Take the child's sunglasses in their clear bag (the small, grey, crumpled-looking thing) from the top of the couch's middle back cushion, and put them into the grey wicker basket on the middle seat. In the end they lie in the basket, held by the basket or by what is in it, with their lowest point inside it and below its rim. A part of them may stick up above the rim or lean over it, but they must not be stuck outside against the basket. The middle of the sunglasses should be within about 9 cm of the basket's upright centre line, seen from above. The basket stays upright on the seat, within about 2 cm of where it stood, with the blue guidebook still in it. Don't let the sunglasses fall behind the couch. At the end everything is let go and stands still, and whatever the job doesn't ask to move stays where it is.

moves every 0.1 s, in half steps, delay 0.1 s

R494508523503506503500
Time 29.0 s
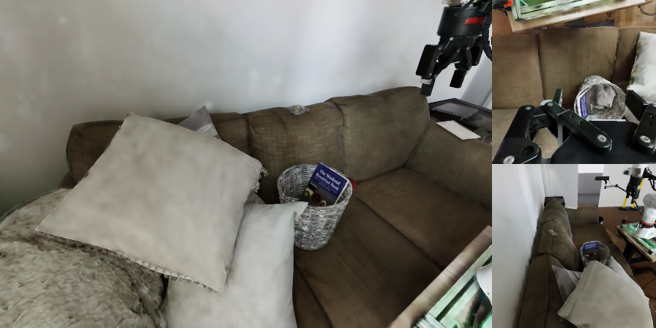C534 R612539389516599496408514463088e679473301

R487514544504510506500
R477526581509520510500
R472536609511526512500
R465546636512534515500
R460550651513536517500
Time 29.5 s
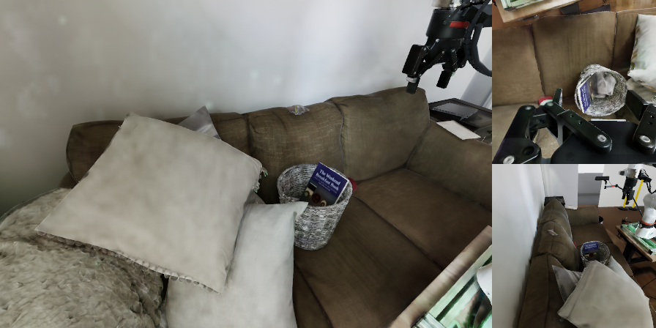C534 R609543401509600501404509474088e675472306

R456552661515538518500
R453550664515540518500
R450546667515540518500
R448546668515540518500
R449546671515540518500
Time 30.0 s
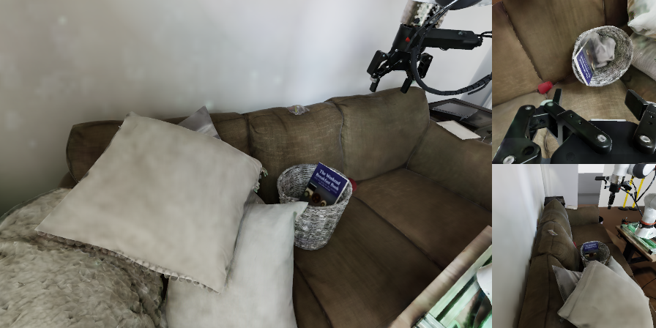C534 R601554429497599512400498498088e666469321

R449548671515540518500
R451550671515540518500
R450552673515540518500
R450554673518538517500
R451554676518538517500
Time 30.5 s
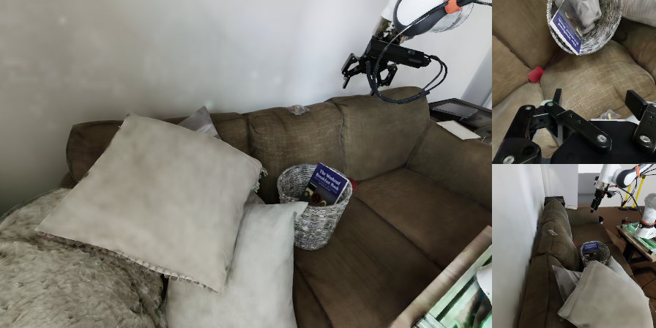C534 R593563458489596524404484521088e658470342

R449556675517538518500
R449558675517540518500
R451560676517540518500
R449562677519540519500
R447566676519538519500
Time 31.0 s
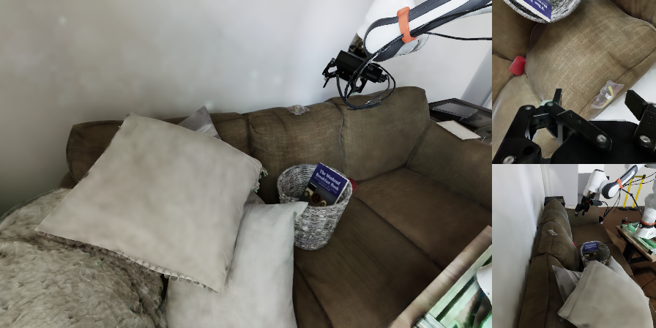C534 R586574486485592537414469541088e650479364

R444568673519538519500
R443572669519538519500
R442574666521538520500
R447572651516528514500
R450568635514518509500
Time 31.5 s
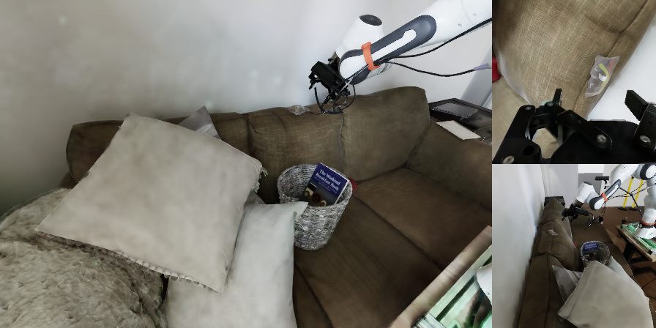C534 R579589512484586549431455556088e641495383

R461556609509508503500
R468544588508504501500
R477524562506504500500
R483508543
R490496528
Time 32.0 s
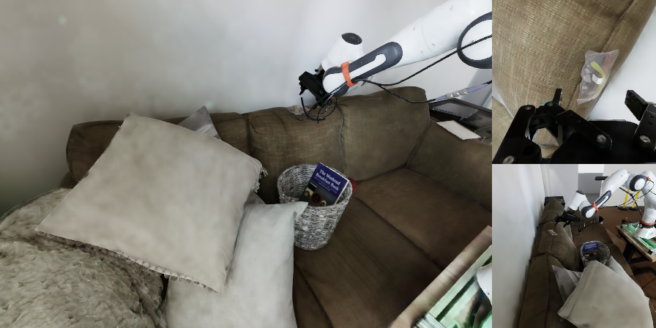C534 R574598524484584552433452557088e636509392

R493490521
R495492515
R498494512
R499498510
R498502506
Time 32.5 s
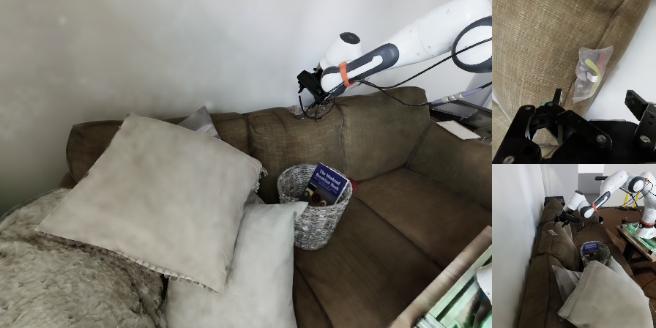C534 R574597526485583553433451557088e635511393

R499502504
hold
hold
hold
hold
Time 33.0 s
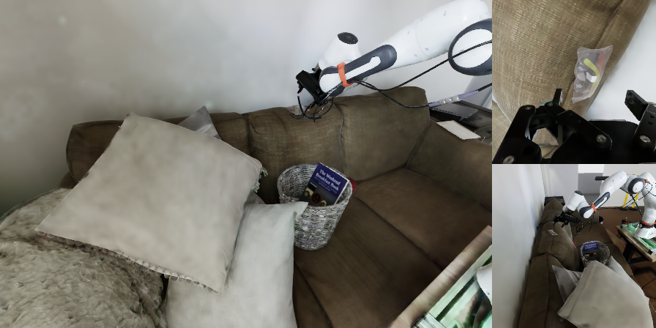C534 R573597527485583553434452557088e634514394

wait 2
R497524514499500502500
R494546530497500503500
R492554537
R489560545496500505500
R485556544497500508500
R484548541497500508500
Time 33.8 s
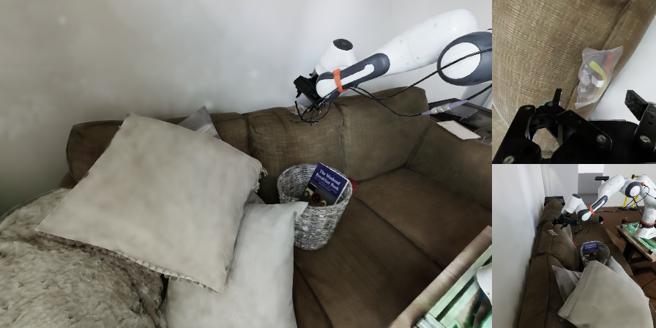C534 R573606531487584552433454558088e633521397

R483540537497498509500
R483530530497498509500
R485522527497498509500
R488518523499496508500
R489516520499496508500
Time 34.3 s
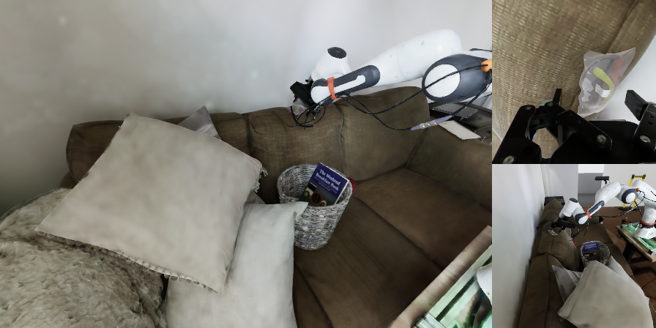C534 R572612535487584552435453559088e632531400

R490516518498496506500
R490516516498496506500
R490514516497496508500
R490510511497494508460
R491506508497494508460
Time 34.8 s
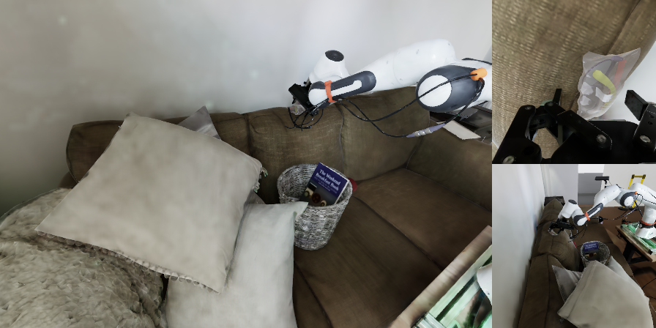C534 R571614537487584553435453560084e632536401

R494504506498494506460
R496502505498494506460
R491500508499494508460
R492506504499494508460
R494508504500494506460
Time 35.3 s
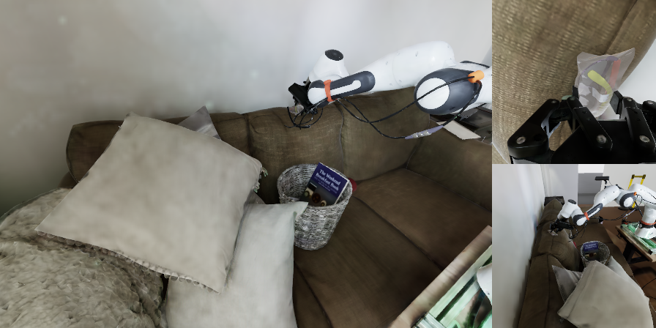C534 R571614538487584552435453560047e632538401

R497506503501496504460
R497504503501496503460
R497504503
R497504503
R497504503
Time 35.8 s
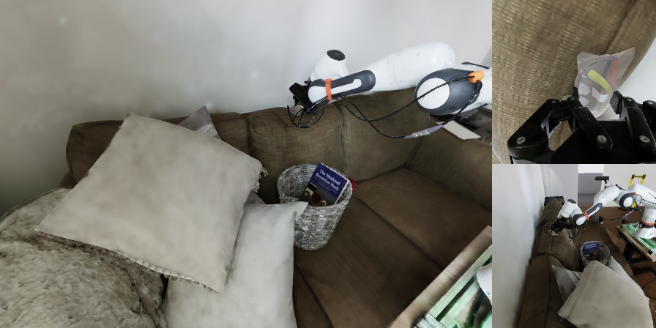C534 R571614538484585551435452559047e633539402

R497504503
R497504503
R497504501
R497504501
R497504501
R497504501
R497504501
R497504501
R497504501
R498482489
R498462474
R498438436499488496490
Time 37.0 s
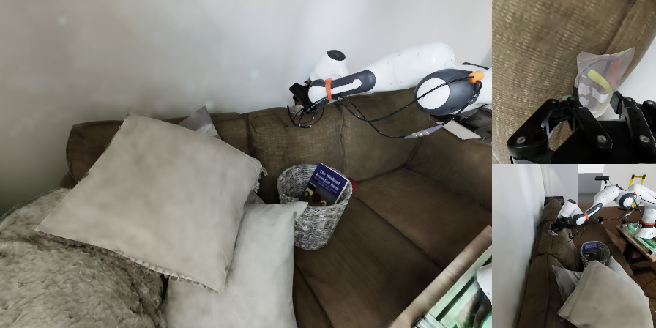C534 R570614538484584552435451559047e633537401

R502418399493478489490
R508408357488464479490
R516404326486454474490
R526416304484448471490
R537432289486446468490
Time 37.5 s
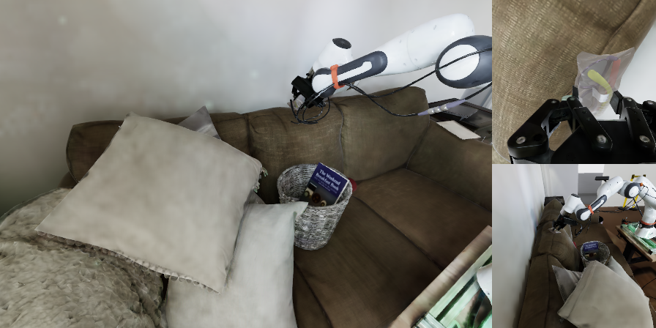C534 R565600523478586546422456544047e636517395

R544452281484446465490
R548464276484446465490
R550478276485444463490
R553484279487444464490
R556498285489446465490
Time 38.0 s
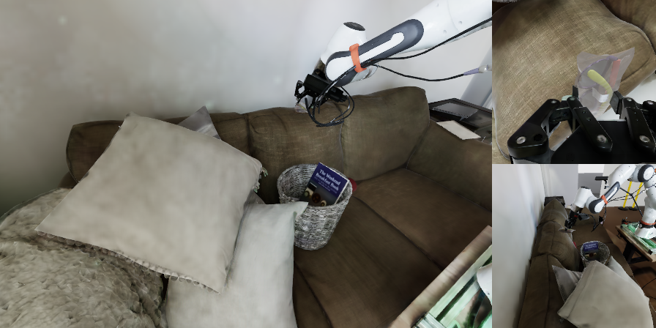C534 R564594491478592531405472515047e642494382

R557508287489446465490
R559526294489446465490
R560540303489446465490
R559562319491446465490
R558580334493446466490
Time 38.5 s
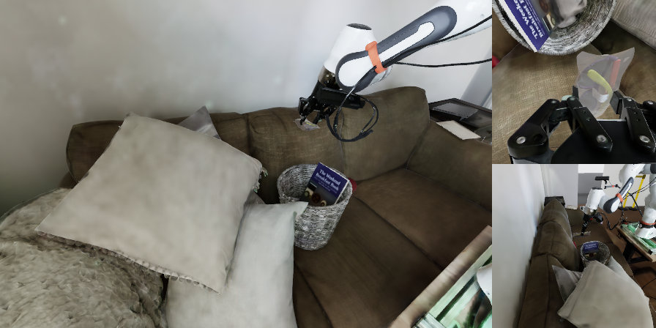C534 R564599461483597519402486485047e645484372

R557602357493446466490
R553618374493446466490
R546632400493452470490
R536646419494456475490
R530652443498470482490
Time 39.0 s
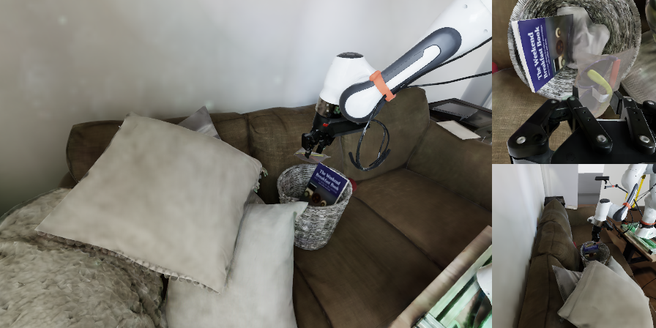C534 R568619438496600508411500454047e642485371

R527654458501482490490
R526646473503492492490
R524636479504498495490
R519620487504502495490
R513608494506502496490
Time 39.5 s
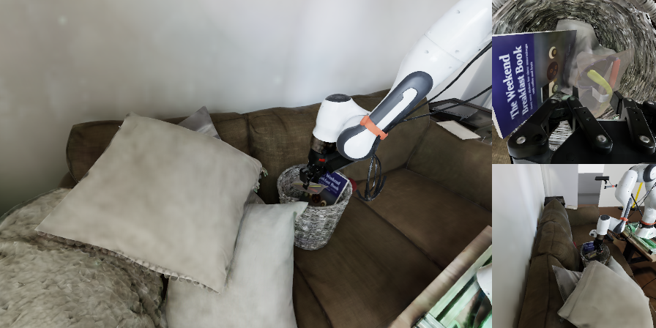C534 R570647430499600505417502444047e634497381

R511596498506504496490
R511588499506504496490
R512578502506504496490
R511570504506502496490
R511558504506502496490
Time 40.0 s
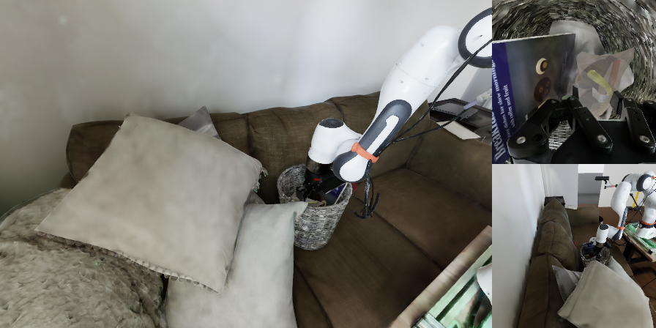C534 R570665429499600505417502444047e627509387

R511548504506502496490
R511536504508502496490
R514528503508502496490
R515516501506502496490
R517510499504502495490
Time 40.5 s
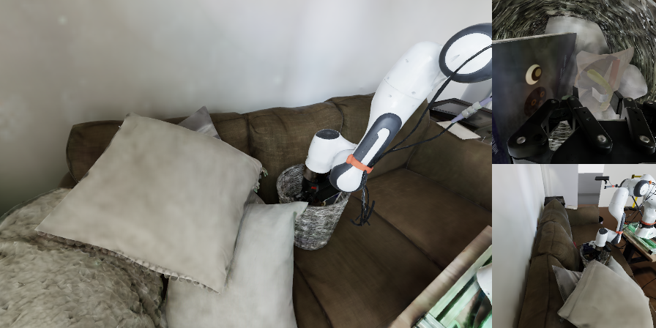C534 R569674430499600506417503444047e623516389

R517506499504504495490
R517506499504504495490
R517504499504502495490
R519504500504502495490
R516504497
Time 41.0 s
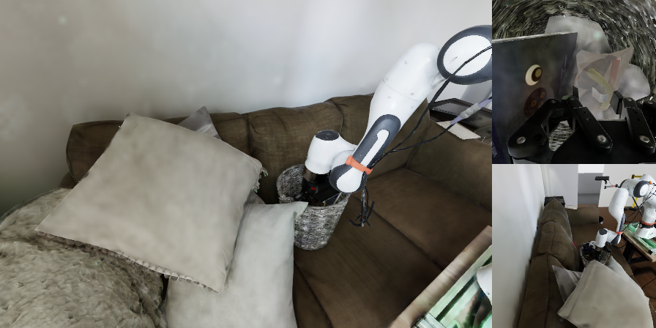C534 R570674430500600507417503444047e623517389

R511500498
R508496496
R508496496
R507496498
R507496498
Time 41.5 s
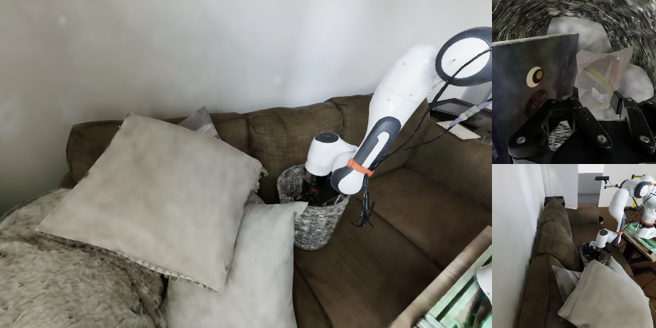C534 R571675430501600508417505445047e622517388

R507496498
R507496498
R507496498
R505494497
R505494497
R505494497
R503494499
R498494499
R496496501
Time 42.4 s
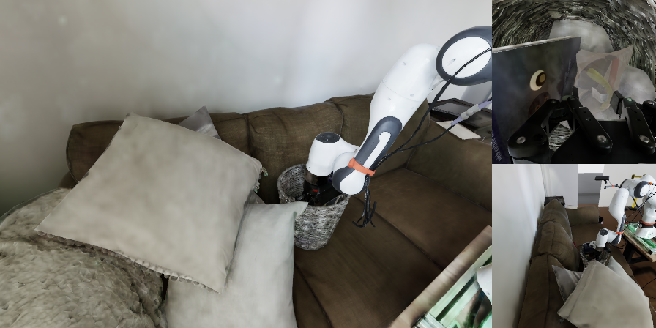C534 R572675429502600508417506445047e622517388

R496496501
R496496501
R496498501
R496498501
R496500501
R496500499
R496500499499500502519
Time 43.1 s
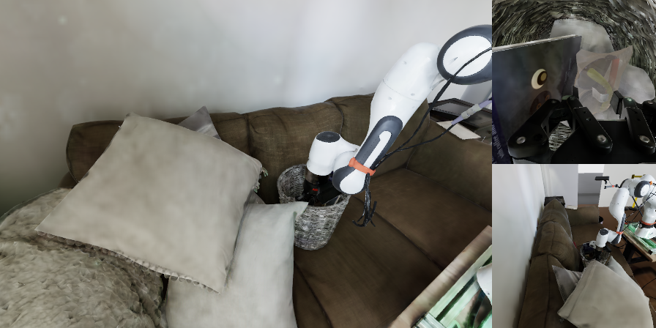C534 R572674430502600508417506445047e622516388

R496502499499500502519
R496502499499500502519
R496502499500500500512
hold
hold
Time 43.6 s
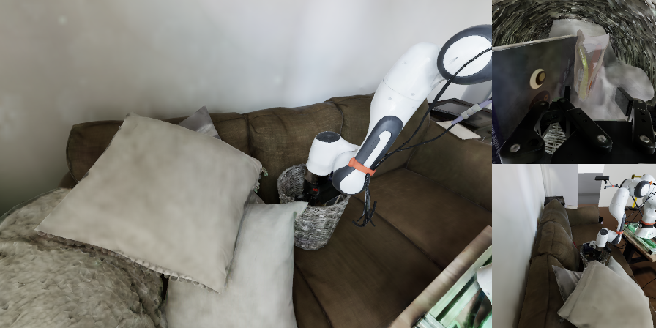C534 R572674429501600508417506445066e622516388

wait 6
R500476500
R500448500
R502410501
R507378498
R517356493
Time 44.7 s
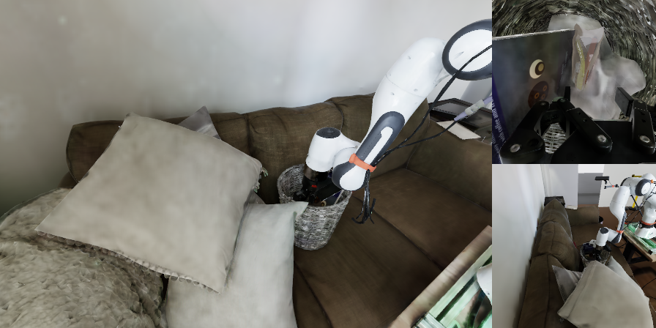C534 R569667431500600509417505445066e625511386

R523346489
R527344484495498496522
R527348482495498496522
R528352480495498496519
R528354480496496494509
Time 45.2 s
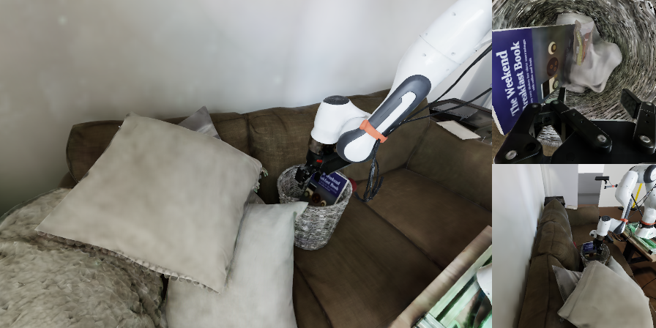C534 R569640432499600510416504446087e634494378

R526368479496496494500
R524380479497496495500
R522420480497496497500
R522458480495496496500
R519486481494498498500
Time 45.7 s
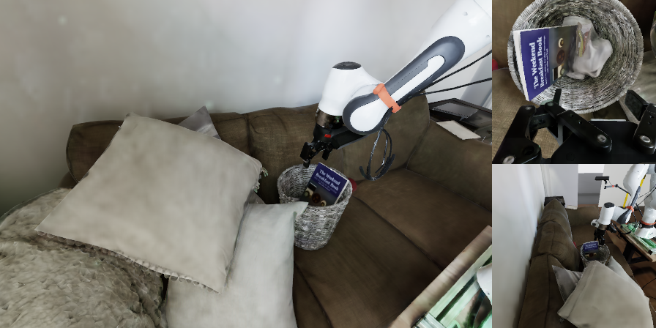C534 R569620432500599511416506446088e641483369

R516500484494498498500
R513502487494498498500
R510500491494498498500
R507498492
R506496496
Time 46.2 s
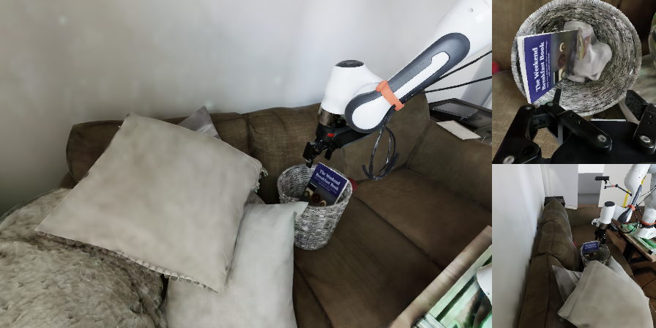C534 R571620430501600508416505445088e642482367

R503494497
R503496499
hold
hold
hold
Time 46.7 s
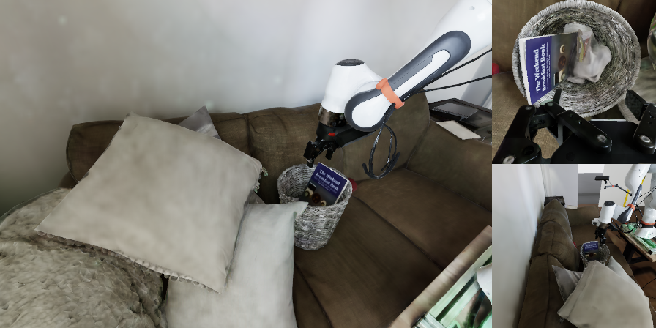C534 R572619430501600508417505445088e643482367

hold
hold
hold
hold
hold
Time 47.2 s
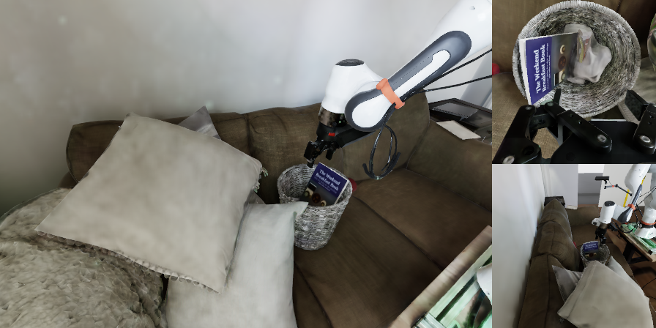C534 R572619430501600508417505445088e643482367

hold
hold
hold
hold
hold
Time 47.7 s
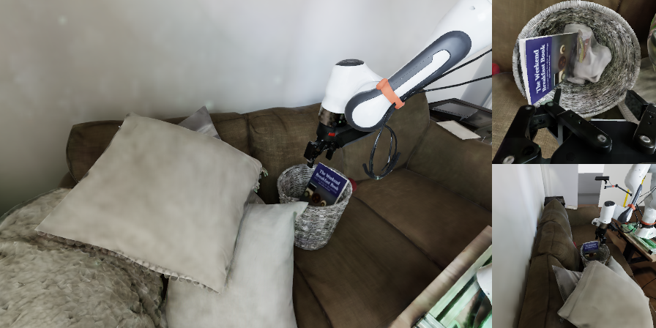C534 R572619430501600508417505445088e643482367

done
